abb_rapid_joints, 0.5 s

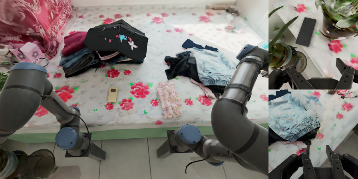R joints -131 -79 -98 -68 89 2, 297 -811 401, 31 -30 -90, -70 -72 0, 43. L joints 9 -90 -131 -29 69 42, 148 875 135, 30 38 -87, 80 -60 1, 88. Camera -186 -26 992, 55 -2 -84, -4 -100 0
T_ROB_R: MoveAbsJ [-131.0,-79.4,-97.8,-67.7,89.0,2.2], vmax, fine, tool0;
T_ROB_R: g_MoveTo 43.3;
T_ROB_L: MoveAbsJ [9.2,-89.5,-130.8,-29.0,68.8,41.5], vmax, fine, tool0;
T_ROB_L: g_MoveTo 87.6;

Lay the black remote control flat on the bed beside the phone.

T_ROB_L: MoveAbsJ [6.7,-116.2,-115.0,-18.3,61.7,50.9], vmax, fine, tool0;
